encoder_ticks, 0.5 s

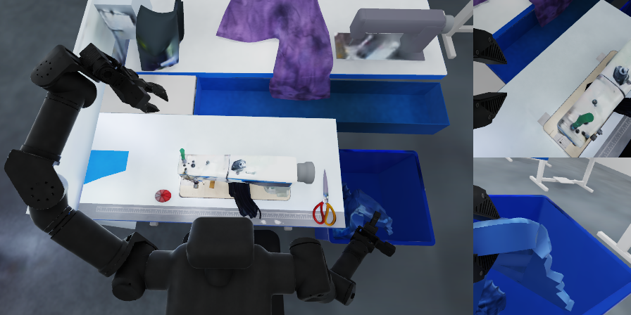R joints 17 -21 -39 -54 -104 3 4, 207 -748 -184, 56 -60 -57, -59 19 -78, 38. L joints 39 140 49 -67 44 -32 -83, 516 215 437, 17 -33 -93, -61 70 -36, 39. Camera 68 -50 1209, 31 1 -95, 0 -100 -1
2240,1811,1599,1437,866,2078,2090,38,2495,3636,2603,1283,2550,1679,1108,39

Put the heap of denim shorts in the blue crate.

2246,1742,1682,1409,973,2058,1945,0,2495,3636,2603,1283,2550,1679,1108,40
